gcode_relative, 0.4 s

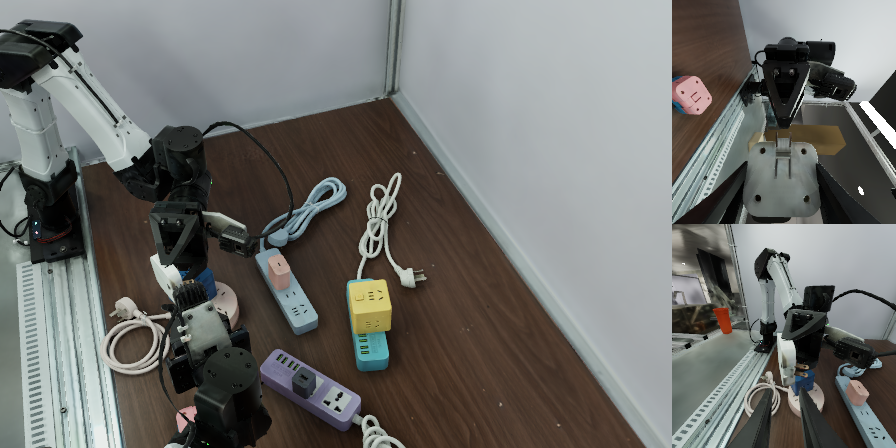R 180 -44 205, -17 99 -1, 99 17 -2, 28. L 175 27 205, -36 -93 -1, 2 -2 100, 64. Camera 185 -572 896, 24 64 -73, 94 -35 0

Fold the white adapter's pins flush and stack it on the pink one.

T1 G91 G1 X-0.8 Y21.9 Z2.9 A-0.1 B0.2 C-0.5 S27.8
T2 G91 G1 X0.0 Y0.0 Z0.0 A0.0 B0.0 C0.0 S23.7
